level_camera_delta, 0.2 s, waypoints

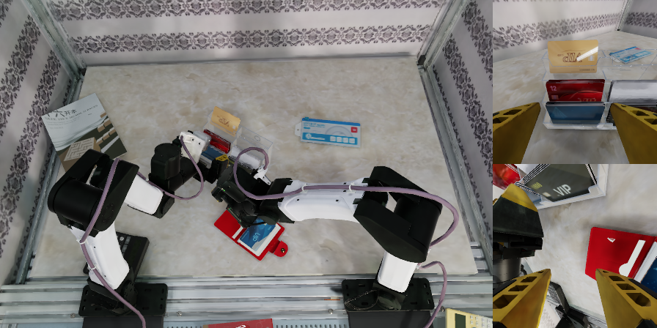R -77 878 380, -47 80 36, 63 59 -50, 60. L -134 877 538, 50 38 78, 83 3 -55, 92. Camera 942, -3 87 49, 100 4 0

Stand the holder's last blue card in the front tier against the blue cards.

R508493493502499500501 L489494482498498500501
